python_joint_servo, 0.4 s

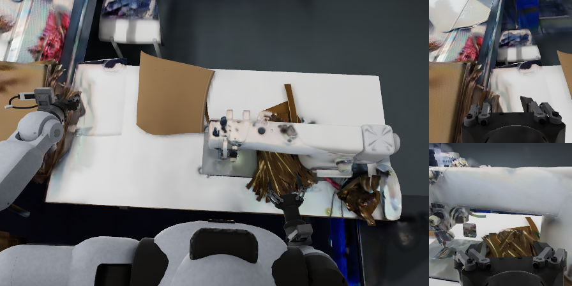R joints -126 74 35 134 11 6 -4, 305 -210 121, 96 15 -24, 16 -99 2, 90. L joints 56 16 -6 -108 -108 23 -23, 524 527 219, 69 18 -70, 10 -98 -15, 47. Camera 58 11 1176, 31 2 -95, 5 -100 0
right.servo_j([-2.195, 1.289, 0.606, 2.343, 0.190, 0.111, -0.076])
right.gripper.move(0.090)
left.servo_j([0.977, 0.283, -0.104, -1.879, -1.883, 0.397, -0.405])
left.gripper.move(0.047)

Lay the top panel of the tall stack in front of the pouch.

left.servo_j([0.886, 0.439, 0.189, -1.739, -1.837, 0.270, -0.114])
left.gripper.move(0.048)
